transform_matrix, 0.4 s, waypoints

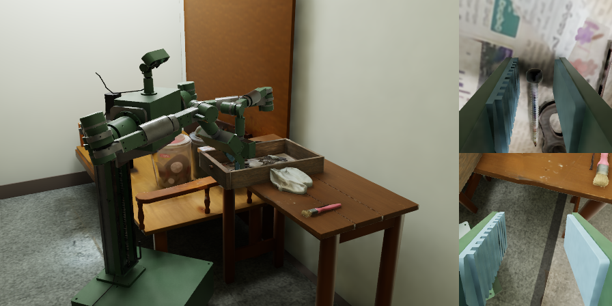R 454 -200 236, 29 57 -77, 89 -45 0, 39. L 332 199 24, 0 0 -100, -91 41 0, 22. Camera 944 -1614 804, -32 88 -34, 94 34 0
right matrix: 0.343 0.893 0.290 0.454 0.685 -0.449 0.574 -0.200 0.643 0.002 -0.766 0.236; gripper: 0.039
left matrix: -0.411 -0.912 -0.003 0.332 -0.912 0.411 -0.002 0.199 0.003 0.002 -1.000 0.024; gripper: 0.022

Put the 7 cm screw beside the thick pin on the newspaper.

right gripper: 0.038
left matrix: -0.413 -0.911 -0.006 0.330 -0.911 0.413 -0.002 0.199 0.005 0.004 -1.000 0.037; gripper: 0.000
